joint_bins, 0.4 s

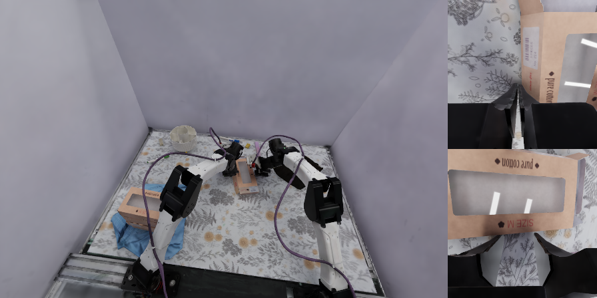R joints 17 142 121 -49 -39 -86, 509 -68 30, 8 68 -73, 93 22 30, 43. L joints -29 135 108 -37 -11 -40, 481 58 18, 49 -5 -87, 22 -96 17, 3. Camera -42 64 805, 66 4 -75, 10 -99 3

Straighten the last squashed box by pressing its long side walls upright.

128 128 128 128 128 128 115 128 128 128 128 128 128 7
